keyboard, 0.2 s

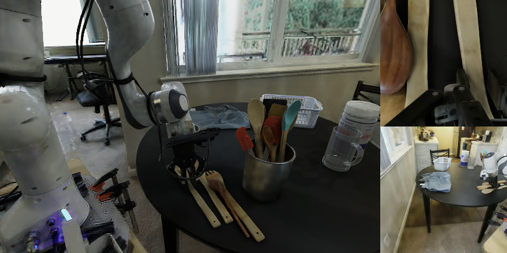R -9 499 526, 17 88 -44, -93 -1 -36, 24. Camera 514, -1 46 89, 100 2 0

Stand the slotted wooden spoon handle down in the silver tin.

> r2 x24
